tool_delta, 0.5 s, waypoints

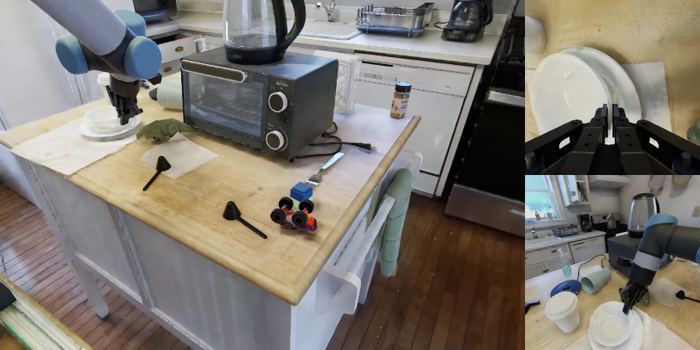R -405 370 872, -36 89 26, 72 45 -53, 5. Camera 419, -1 55 84, 100 2 0

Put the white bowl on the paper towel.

R500478456500501500495
